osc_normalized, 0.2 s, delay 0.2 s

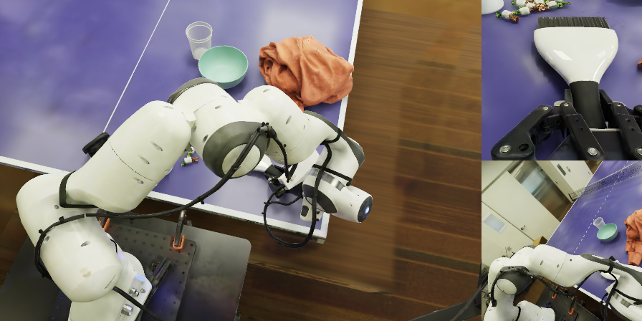R 431 -317 18, 44 72 -53, 85 -53 0, 36. Camera -186 -357 1148, 49 11 -87, 22 -98 0

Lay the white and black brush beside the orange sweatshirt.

[-0.014, -0.020, 0.104, 0.000, 0.000, 0.000, -1.00]
